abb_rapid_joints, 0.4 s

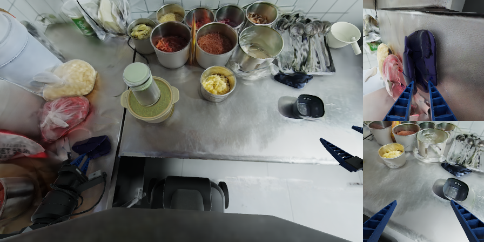R joints 35 -29 -53 -123 85 -72 37, 238 -421 211, 74 29 -61, 38 -93 1, 101. L joints 59 32 3 -112 -158 8 -14, 143 441 42, 80 15 -58, -57 -11 -81, 26. Camera 140 11 613, 30 6 -95, 5 -100 -4
T_ROB_R: MoveAbsJ [35.5,-28.5,-53.4,-123.2,84.7,-71.6,37.2], vmax, fine, tool0;
T_ROB_R: g_MoveTo 101.0;
T_ROB_L: MoveAbsJ [59.4,32.5,2.7,-112.3,-157.7,7.7,-13.7], vmax, fine, tool0;
T_ROB_L: g_MoveTo 25.7;

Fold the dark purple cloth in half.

T_ROB_L: MoveAbsJ [64.2,32.7,2.3,-113.7,-157.9,10.8,-13.7], vmax, fine, tool0;
T_ROB_L: g_MoveTo 34.7;
